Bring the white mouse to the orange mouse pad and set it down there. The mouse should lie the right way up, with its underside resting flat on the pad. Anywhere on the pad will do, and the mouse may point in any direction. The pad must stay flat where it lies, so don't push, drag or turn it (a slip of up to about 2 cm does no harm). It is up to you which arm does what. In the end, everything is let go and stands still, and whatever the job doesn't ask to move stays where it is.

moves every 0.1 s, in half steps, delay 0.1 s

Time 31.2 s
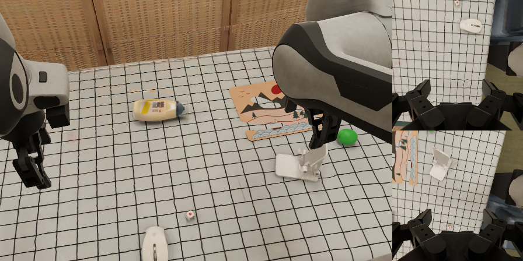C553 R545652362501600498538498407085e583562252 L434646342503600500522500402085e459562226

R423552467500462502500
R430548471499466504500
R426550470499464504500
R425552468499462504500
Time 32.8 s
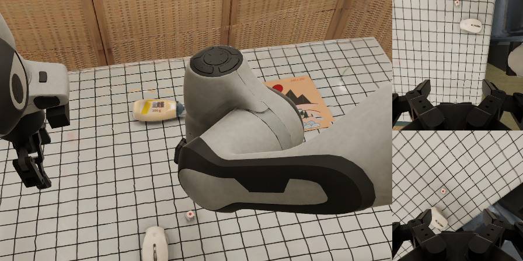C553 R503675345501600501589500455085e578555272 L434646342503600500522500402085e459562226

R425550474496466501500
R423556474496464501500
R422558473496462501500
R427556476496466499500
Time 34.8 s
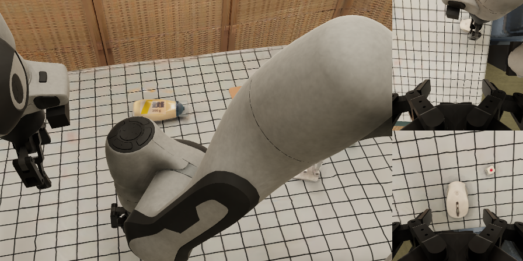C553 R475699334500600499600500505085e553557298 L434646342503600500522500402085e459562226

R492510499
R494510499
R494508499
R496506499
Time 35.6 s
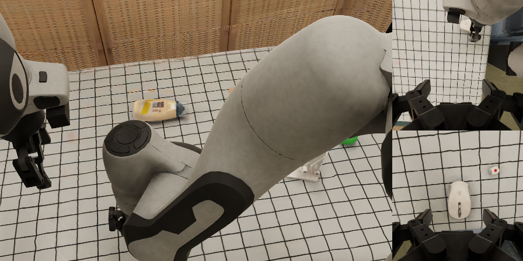C553 R474701334500600499600500508085e551558301 L434646342503600500522500402085e459562226

hold
R504524501
R506548501500498498500
R508572499
R509582496
R507568495
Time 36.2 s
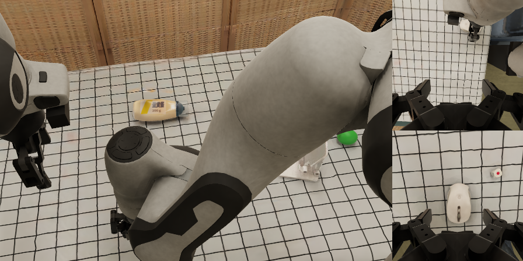C553 R474708335500600500599500511085e547560304 L434646342503600500522500402085e459562226

R503558494
R499546496
R496538499
R494532499
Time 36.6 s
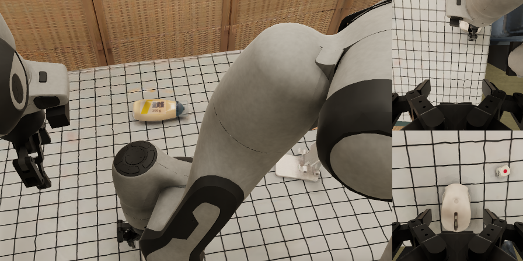C553 R476716334501600499599499511085e542564310 L434646342503600500522500402085e459562226

R494528499
R494524499
R494522499
R496520501
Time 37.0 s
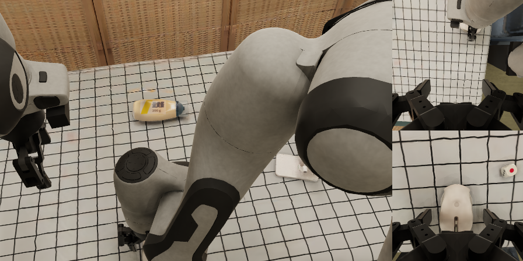C553 R475720334501600499599499511085e539566312 L434646342503600500522500402085e459562226

R496520501
R496516501
R496510499
R496504499
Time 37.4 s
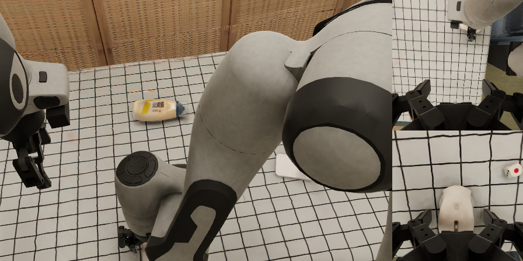C553 R475722334501600499599499511085e538567313 L434646342503600500522500402085e459562226

R496502499
R496500499
hold
hold
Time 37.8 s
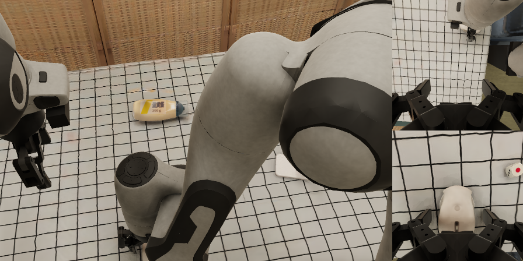C553 R475722334501600499599499510085e537568313 L434646342503600500522500402085e459562226

hold
hold
hold
hold
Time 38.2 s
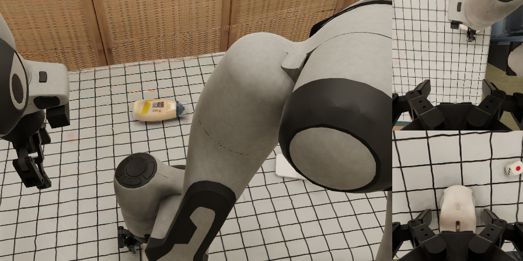C553 R475722334501600500600499508085e537568313 L434646342503600500522500402085e459562226

R500500502500500500460
R500500500502500500460
R500500500500500500460
R500500500500500500460
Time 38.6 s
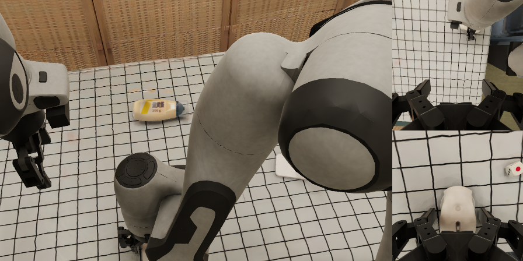C553 R475722334501600500600499508065e537568313 L434646342503600500522500402085e459562226

R500500500500500500460
R500498500500500500460
R500500500500500500460
R500500500500500500460
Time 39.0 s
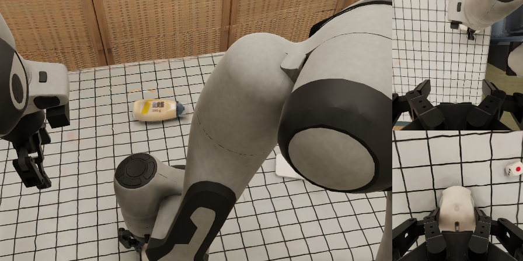C553 R475722334501600500600499508053e537568313 L434646342503600500522500402085e459562226

R500500500500500500460
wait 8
R500480500
R500460500
R514420515
R529382530
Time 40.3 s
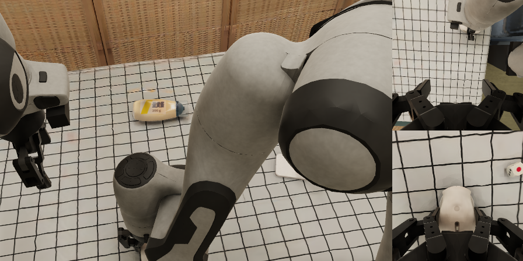C553 R474721334500600500600500508053e539566312 L434646342503600500522500402085e459562226

R551384552
R573402566
R587430567
R578458543
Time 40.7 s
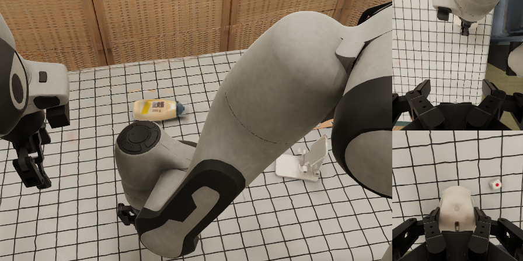C553 R478707345499600501600501507053e547561308 L434646342503600500522500402085e459562226

R576474540
R574482542496496497490
R578484553
R567484545
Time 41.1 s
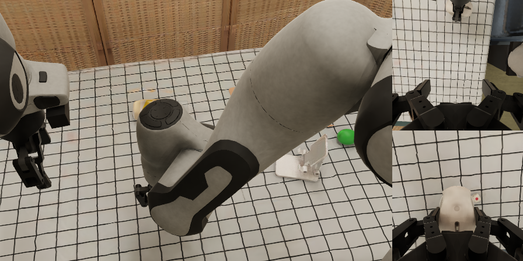C553 R486706353499600501600501507053e552560307 L434646342503600500522500402085e459562226

R568484549
R570484549
R573484556
R561484544
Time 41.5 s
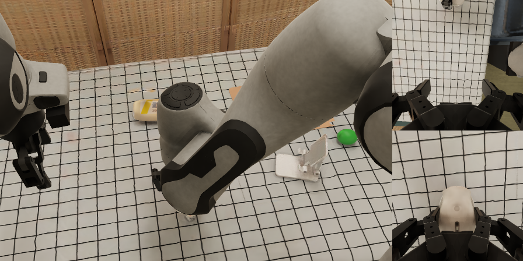C553 R493706361499600501600501508053e554559309 L434646342503600500522500402085e459562226

R563484546
R560484550
R564484559
R552484548
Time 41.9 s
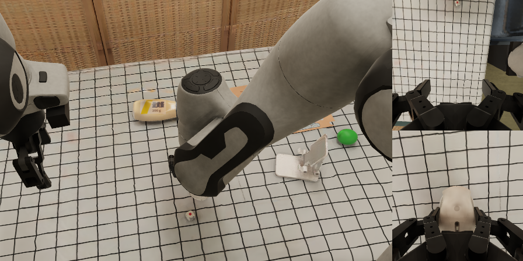C553 R501705370500600501600500508053e556559310 L434646342503600500522500402085e459562226

R553486553
R555488555
R560492562494498499490
R548494549494498499490
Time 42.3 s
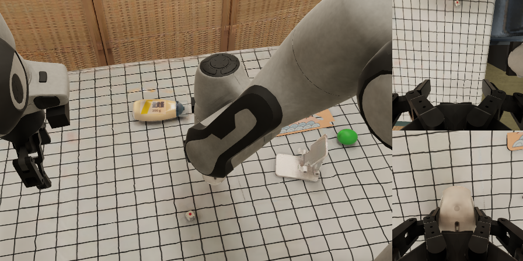C553 R511704380500600503600500507053e558560313 L434646342503600500522500402085e459562226

R549498552494498499490
R549500554494496499490
R556500563492496499490
R546500551492496499490
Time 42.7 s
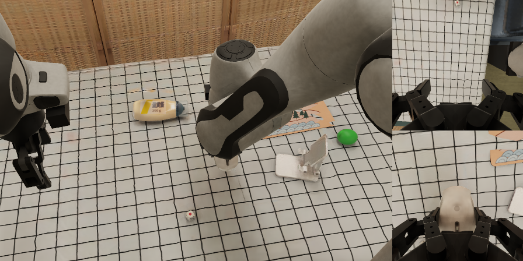C553 R518704389500600503600499507053e560561316 L434646342503600500522500402085e459562226

R549498556494498501490
R550498558494498501490
R556498563494496501490
R544498551492496501490
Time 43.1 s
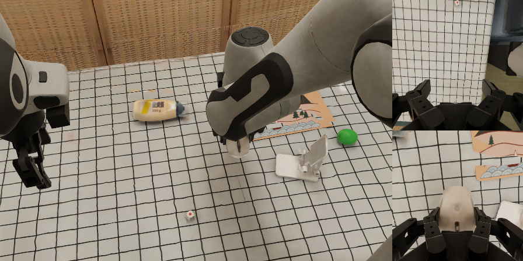C553 R526704399501600503600499507053e561562320 L434646342503600500522500402085e459562226

R545500553492498501490
R546500557491498502490
R551500564493498503490
R541498552493498503490
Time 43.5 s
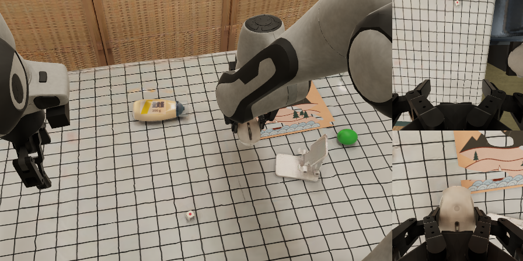C553 R532704407501600502600499507053e562564324 L434646342503600500522500402085e459562226

R545498555493496503490
R544498557493496503490
R551498564493496503490
R541498552493498503490
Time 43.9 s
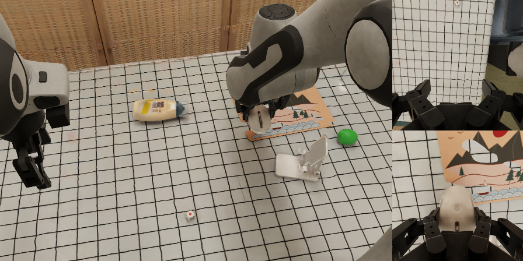C553 R541704417501600503600498508053e564566329 L434646342503600500522500402085e459562226

R543502555493498503490
R544504559491498502490
R549504566493498505490
R539502554493498505490
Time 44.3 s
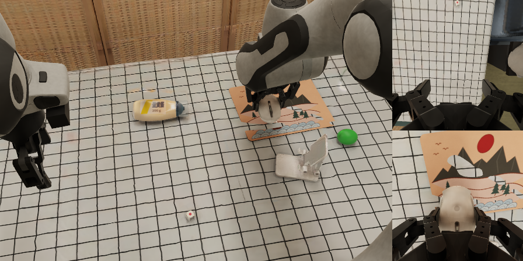C553 R547704425502600503600498507053e565569333 L434646342503600500522500402085e459562226

R541512556493496505490
R540522558493496505490
R543530563493496505490
R533526551493498505490
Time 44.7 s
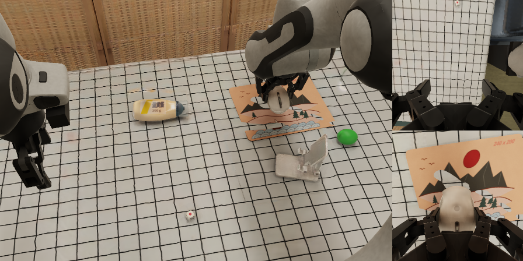C553 R556707435502600502600498508053e567574340 L434646342503600500522500402085e459562226

R524538537493498505490
R512542525493498505490
R505544517493498505490
R501540514495498505490
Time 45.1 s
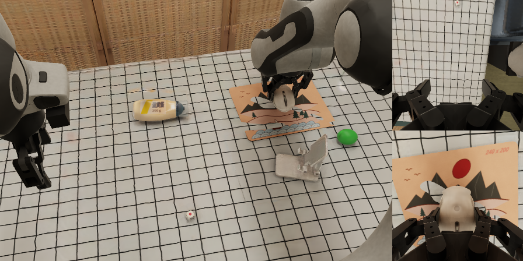C553 R559713439503600501600497507053e568579345 L434646342503600500522500402085e459562226

R500526512497498506490
R500520510499496506490
R501514508499496506490
R501514508501498506490
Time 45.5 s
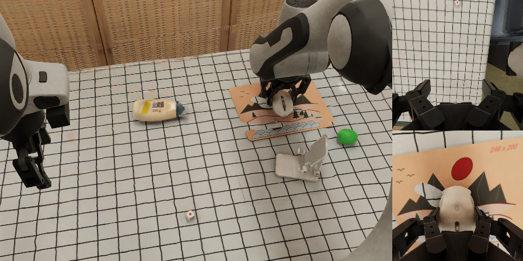C553 R560718440503600499600497508053e568583349 L434646342503600500522500402085e459562226

R501514508501498506490
R499514508501498506490
R499516506499498506490
R499514506499498506490
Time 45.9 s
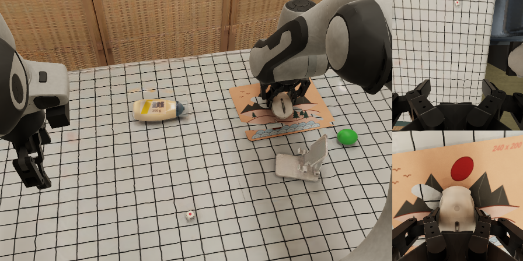C553 R560721440503600499600497508053e568584350 L434646342503600500522500402085e459562226

R499508508501498506490
R499502508501498506490
R499500508501498506490
R499500508501498506490
R499500508501498506490
R499500508501498506490
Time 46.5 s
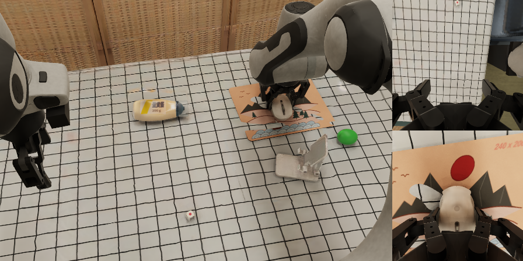C553 R560722440503600499600498508053e568585350 L434646342503600500522500402085e459562226

R499500508
R497500506
R496500501
R496500499
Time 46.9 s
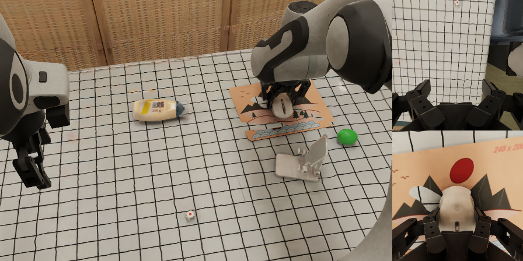C553 R560722441500600500600500509053e569585351 L434646342503600500522500402085e459562226

R496500499
R496500499
R496500499
hold
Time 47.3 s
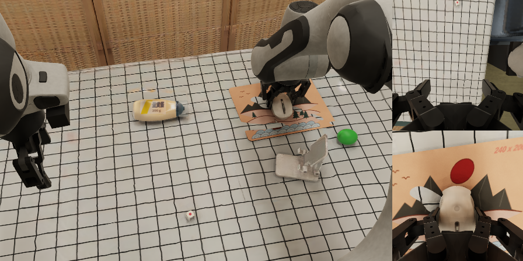C553 R560722441500600500600500509053e569585351 L434646342503600500522500402085e459562226

hold
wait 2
R498500498500500500532
R498500498500500500532
R500498498500500500532
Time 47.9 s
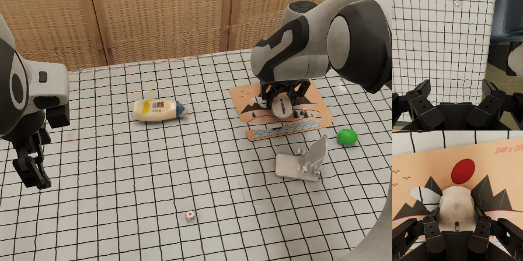C553 R560722441500600500600500509056e569585351 L434646342503600500522500402085e459562226

R500498498500500500525
R504496499500500500517
R504494499500502500509
R504472499
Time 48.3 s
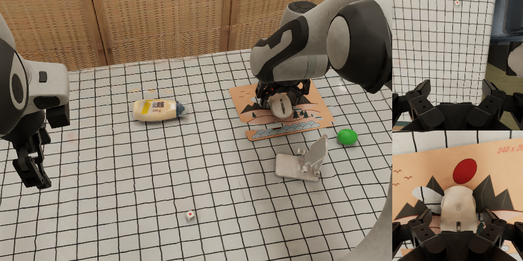C553 R559722441499600500600501509085e569585351 L434646342503600500522500402085e459562226

R504450499
R505412497
R505380493
R506368487
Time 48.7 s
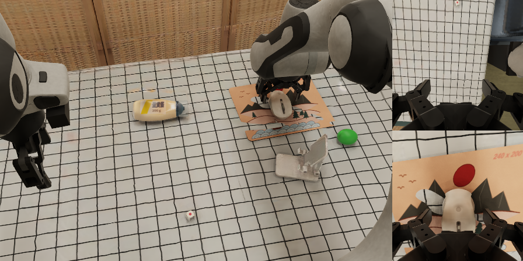C553 R559716443499600501600501509085e569583348 L434646342503600500522500402085e459562226

R505372483
R506410477
R505448474
R505478472
